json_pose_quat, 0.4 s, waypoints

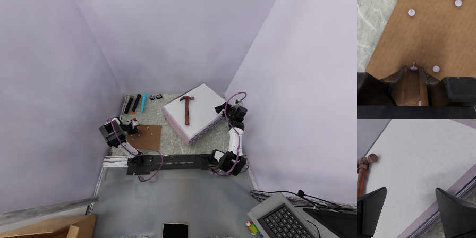R 341 -351 252, 93 15 -33, -4 -85 -52, 87. L 265 368 23, 27 -67 -69, -93 -37 0, 22. Camera -170 18 977, 51 -3 -86, -2 -100 3
{"right": {"position": [0.341, -0.351, 0.252], "rotation": [0.212, -0.796, 0.169, -0.541], "gripper": 0.087}, "left": {"position": [0.265, 0.368, 0.023], "rotation": [0.220, 0.762, -0.515, 0.324], "gripper": 0.022}}

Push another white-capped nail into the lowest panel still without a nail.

{"right": {"position": [0.342, -0.351, 0.252], "rotation": [0.212, -0.796, 0.168, -0.541]}, "left": {"rotation": [0.220, 0.763, -0.514, 0.324], "gripper": 0.016}}
